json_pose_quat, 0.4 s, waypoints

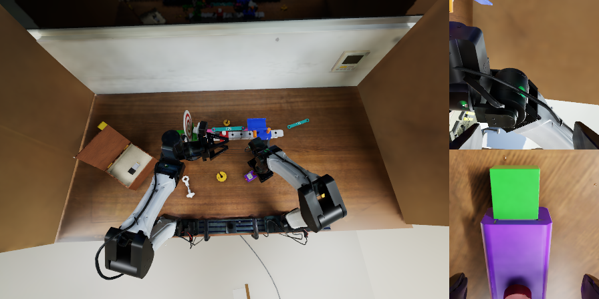R 238 -138 42, -3 2 -100, -87 -49 2, 69. L 282 18 312, 17 -98 -6, 11 -4 99, 54. Camera 40 22 909, 35 0 -94, -3 -100 -1
{"right": {"position": [0.238, -0.138, 0.042], "rotation": [0.001, -0.864, 0.504, 0.019], "gripper": 0.069}, "left": {"position": [0.282, 0.018, 0.312], "rotation": [0.686, 0.720, 0.099, 0.023], "gripper": 0.054}}

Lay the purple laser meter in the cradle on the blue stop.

{"right": {"position": [0.260, -0.178, 0.157], "rotation": [0.081, -0.821, 0.561, -0.071], "gripper": 0.070}, "left": {"position": [0.255, -0.011, 0.235], "rotation": [0.586, 0.782, -0.097, 0.191], "gripper": 0.055}}
